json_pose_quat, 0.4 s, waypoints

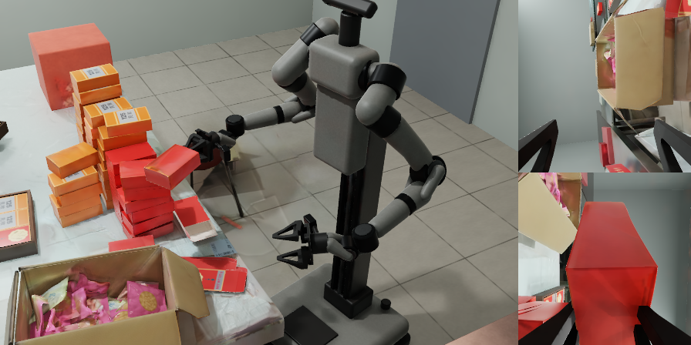R 416 -304 340, 98 19 -2, 2 1 100, 39. L 429 159 275, 72 -67 -16, -13 10 -99, 79. Base. Camera 1267 1069 1369, -53 -63 -56, -76 64 0
{"right": {"position": [0.416, -0.304, 0.340], "rotation": [0.446, 0.454, 0.551, 0.540], "gripper": 0.039}, "left": {"position": [0.429, 0.159, 0.275], "rotation": [0.254, -0.308, 0.698, -0.594], "gripper": 0.079}, "base": [0.000, 0.000, 0.000]}

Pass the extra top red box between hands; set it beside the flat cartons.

{"right": {"position": [0.420, -0.232, 0.349], "rotation": [0.323, 0.329, 0.635, 0.619], "gripper": 0.000}, "left": {"position": [0.428, 0.127, 0.316], "rotation": [0.172, -0.206, 0.728, -0.630], "gripper": 0.078}}
